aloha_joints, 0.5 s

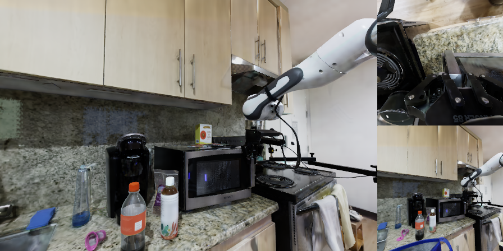R joints -17 2 -26 -115 1 123 -2, 436 -398 222, 9 -8 -99, 65 76 0, 28. Camera 367 429 373, 47 -88 5, -88 -47 0
[-0.293, 0.027, -0.454, -2.001, 0.024, 2.152, -0.031, 0.32]

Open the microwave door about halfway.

[-0.278, -0.207, -0.405, -2.246, -0.130, 2.179, 0.311, 0.00]
